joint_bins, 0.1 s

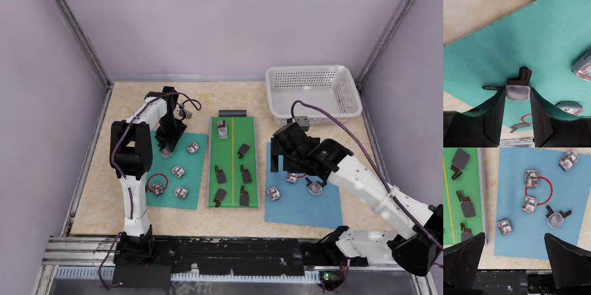R joints 43 70 66 -56 25 35, 238 -161 184, 59 -1 -80, 0 -100 1, 87. L joints -7 127 101 -62 0 22, 398 268 21, 1 0 -100, -49 -87 0, 33. Camera -157 25 954, 51 3 -86, 1 -100 -3

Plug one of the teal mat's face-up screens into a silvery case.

128 128 128 128 128 128 255 128 126 135 119 128 128 52
